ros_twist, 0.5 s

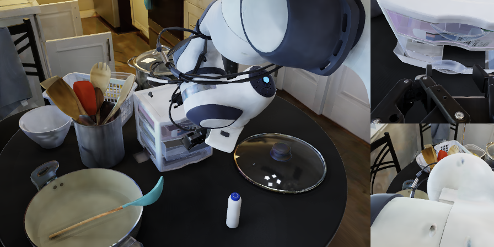R 651 -45 112, 59 10 -80, 20 -98 2, 59. Camera -49 302 702, 76 -33 -56, -40 -91 0

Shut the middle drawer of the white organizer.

twist: {linear: {x: 0.025, y: 0.001, z: -0.001}, angular: {x: 0.00, y: 0.01, z: 0.01}}
gripper: {position: 0.060}
